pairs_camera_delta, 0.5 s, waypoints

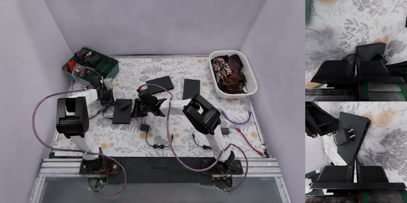R -118 79 1041, -70 11 71, 72 9 69, 0. L -233 14 1089, 31 7 95, 95 -7 -30, 0. Camera 950, -2 -52 -85

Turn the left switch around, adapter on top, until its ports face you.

R: position x=+0 y=+2 z=+4 rotation rx=+0.3 ry=+0.7 rz=-0.5 | L: position x=+2 y=+5 z=-2 rotation rx=-1.1 ry=+0.9 rz=+0.5
